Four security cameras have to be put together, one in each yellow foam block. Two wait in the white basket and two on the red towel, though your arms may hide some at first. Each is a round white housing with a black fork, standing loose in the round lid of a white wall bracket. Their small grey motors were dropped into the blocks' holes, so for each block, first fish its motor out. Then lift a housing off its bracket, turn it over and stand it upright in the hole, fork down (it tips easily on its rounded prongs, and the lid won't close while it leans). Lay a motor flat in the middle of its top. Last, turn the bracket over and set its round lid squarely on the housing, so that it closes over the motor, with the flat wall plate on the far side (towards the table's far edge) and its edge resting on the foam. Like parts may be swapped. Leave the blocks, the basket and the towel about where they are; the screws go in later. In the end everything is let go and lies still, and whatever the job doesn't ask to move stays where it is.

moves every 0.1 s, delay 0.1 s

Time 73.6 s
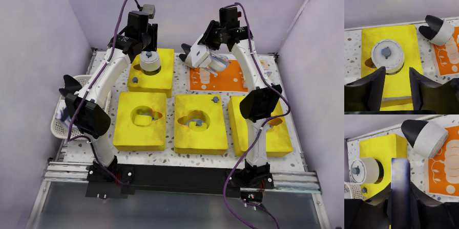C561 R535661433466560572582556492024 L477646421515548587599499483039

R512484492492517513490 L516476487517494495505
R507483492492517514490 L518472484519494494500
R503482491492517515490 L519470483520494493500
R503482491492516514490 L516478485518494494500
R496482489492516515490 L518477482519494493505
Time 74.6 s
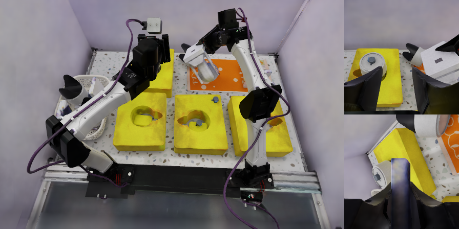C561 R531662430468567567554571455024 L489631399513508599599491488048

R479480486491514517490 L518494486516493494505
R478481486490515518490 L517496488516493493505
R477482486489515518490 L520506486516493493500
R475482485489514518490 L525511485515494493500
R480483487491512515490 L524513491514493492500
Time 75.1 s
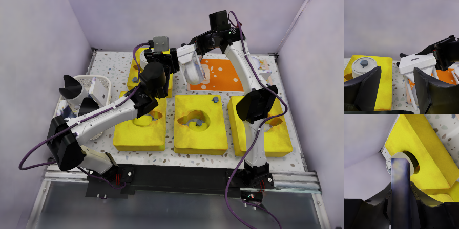C561 R520660427464568564534574441024 L496631391508490599598485490053

R486483490493511513490 L523520496512493493500
R495484494496509509490 L521528500510494495500
R499485496498507506490 L518528501508495496500
R501486496499505504490 L515523502507496496500
R501486496500504503490 L513520502506496497500
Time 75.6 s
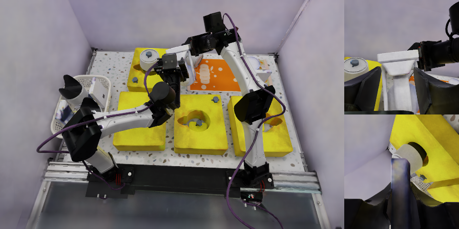C561 R515659425462568562521572434024 L502637388501476597597478494053

R501486496500503502490 L512520502505498498500
R501487496500503502490 L512522503503498500500
R501487495 L512524503
R501489496 L512522502501500503500
R501490497 L513523502500500503500
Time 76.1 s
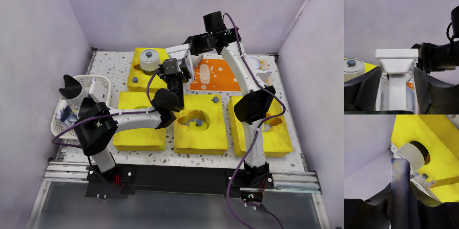C561 R515658425462568562518572433024 L503639389495470595596471496053

R502492498 L514525502500500504500
R502494499 L515528503499500505500
R501498500 L515526503499500505500
L513523502498501505500
R500504501 L512519501498501505500
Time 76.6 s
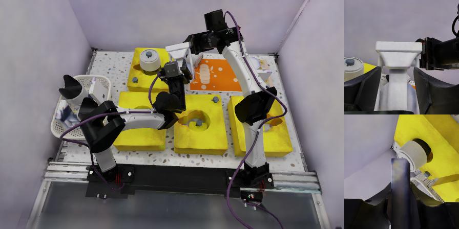C561 R515655424462567563517573434024 L504641389493468594595470496053

R500505501 L512518501498501505500
R500505501 L512519501498501506500
R500504501 L513520502497501506500
R500504501 L512519502497501506500
R500504501 L508513502498501504500
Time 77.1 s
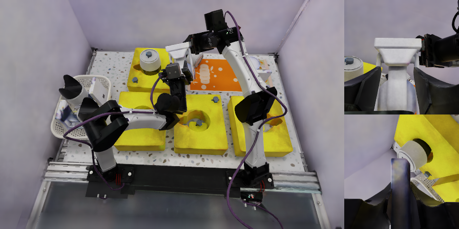C561 R515655424462567564517573434024 L506643389494468594596471496053

R500504501 L503505501
R500504501
R500504501
R500504501
R500504501
R499504501 L500504507500502499500
R500504501 L500509514500503498500
R500504501 L502514521500503498500
R500504501 L504517524500503498500
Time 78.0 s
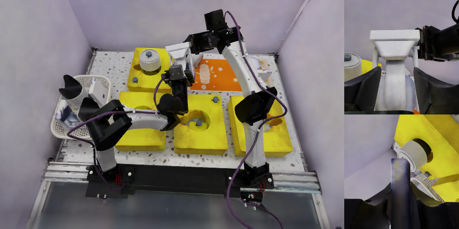C561 R515655424462567564517573434024 L507646390496469595596473495053

R500503501 L505517523
R499503501 L507510519501503498500
R499502501 L506500515502502496500
R500502501 L505494513503502495500
L504490511503501495500
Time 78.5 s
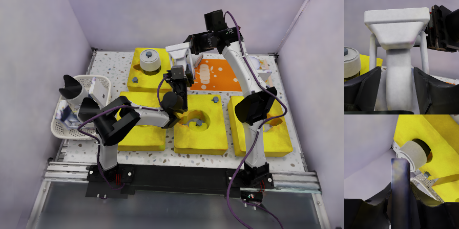C561 R515655424462567563517573433024 L508656397498472596597476495053

R499502501 L503491511504501495500
L503492512503501495500
L503493513503501495500
L501491511503501495496
L499488508504501495500
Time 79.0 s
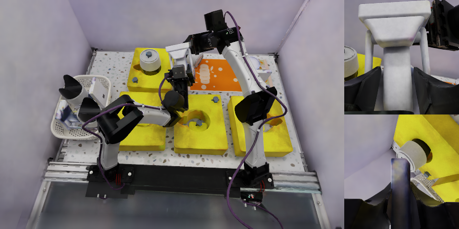C561 R515655424462567563517573433024 L509657399498472596597476494052

L499489506503501495500
L499489506503500495500
L499489506503500495500
L499489506503500495500
L499489506503500495500
L499490505503500496500
L500492503502500497500
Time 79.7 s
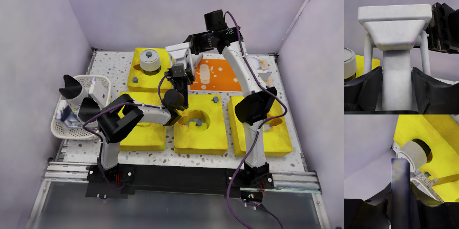C561 R516655424462567563517573433024 L509656400498470596596474494049

L501495500
L501497499
hold
hold
hold
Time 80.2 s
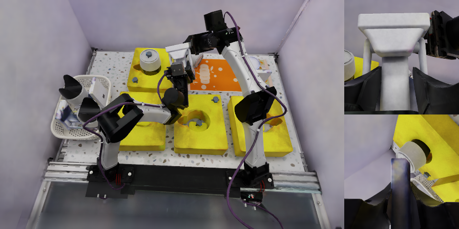C561 R515656424462568563517572433024 L509655401497469595596472494049

hold
hold
hold
L500500500500500500460
L500500500500500500460
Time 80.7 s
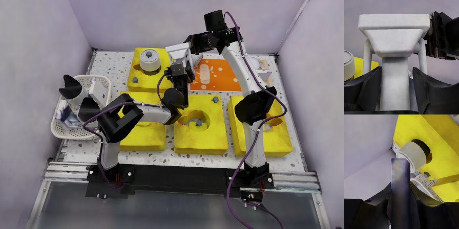C561 R515656424462567563517572433024 L509655401497469595596472494045

L501499500501501500460
L500499500500501500460
L500499500500501500460
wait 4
R500499499500500500525
R500499499500500500525
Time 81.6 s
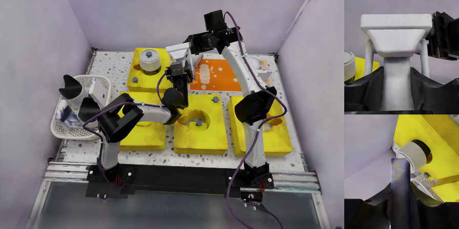C561 R516656424462567563517572433024 L509655401497469595596472494040

R500499500500500500524
hold
L498499499
L498499499
L498499499
R511500501 L498499499
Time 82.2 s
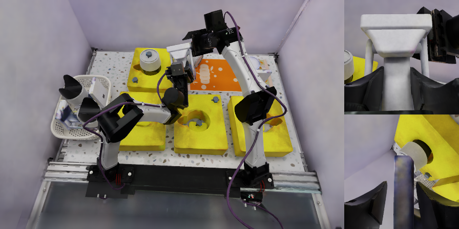C561 R515655425462567564517573434048 L510655401498470595596472493040

R520500503 L498499499
R534500506 L496494493
R545498508 L494490487
R552499510501498498500 L491485481
R551499509503496496500 L491479475
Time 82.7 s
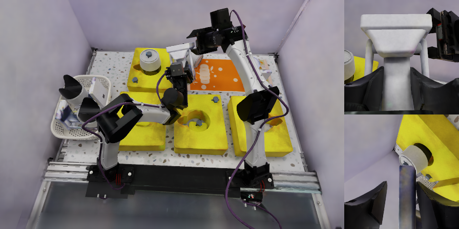C561 R522655427462566565516573434048 L509655400499470595596472493040

R537502508508492495500 L490478482498498501490
R524501508513488493500 L488481492495497503490
R513501509517486493500 L486491512491496506490
R508495512521485493500 L485499527487496508490
R506490514524485493500 L486502540485497509490
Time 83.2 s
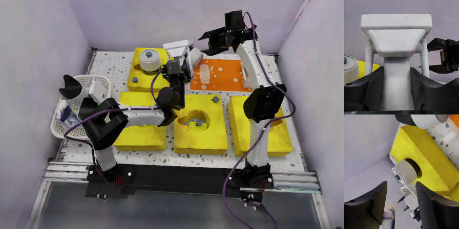C561 R534662432462566565525575439048 L506647396500472596596474492040

R507487514526486493500 L487500548484498508490
R506486514527486493500 L490498547484500507490
R506487512527487493500 L492499545484502506490
R506482510523490495500 L496502532487502505490
R505483509524490495500 L495509533485502505490
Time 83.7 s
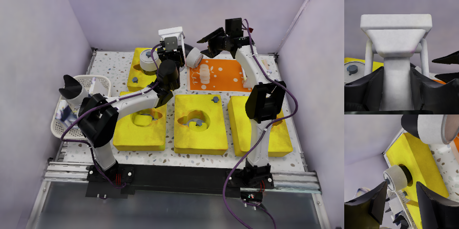C561 R534669437456556570540582459048 L499645413499487599599484499040

R505483509525489494500 L494516537483502506490
R506483506521491495500 L496514531486501505490
R505486507523491494500 L491514532486501504490
R505488508525490494500 L487514532485500504490
R501494507528488492500 L485510536485500504490
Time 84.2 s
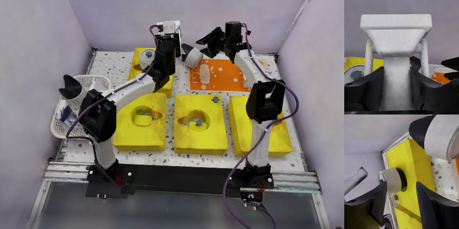C561 R533670441452546575549585479048 L497647424502504600600491498040

R498494506530487492500 L482509537485500504490
R494491506533487491500 L479512533484499504490
R490491505534486491500 L479515530484499504490
R486491502534486491500 L479516527484500504490
R484492500534487491500 L478517525485500504490
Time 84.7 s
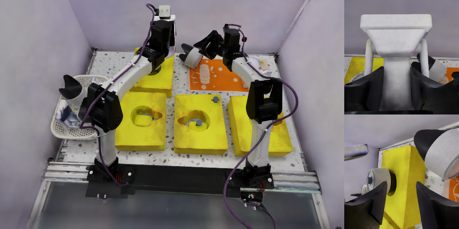C561 R531674443445530578558581510048 L490649438503522598600496497040

R480498497533487491500 L476518523485500504490
R477502495532487491500 L475518522486499504490
R477507494532487490500 L473521520486499504490
R479511494531488490500 L472524519487499504490
R483514493529489491500 L474529515488500504490
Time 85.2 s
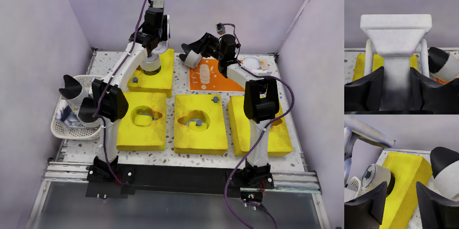C561 R524672443436508576561565544048 L483654447505538592600499495040

R487512493525491492500 L477530512490499504490
R490510493522492493500 L482527510492499504490
R493508494517494494500 L488517509496499503490
R493510494517495495500 L491509509
R493514494516495495500 L491504508501499502490
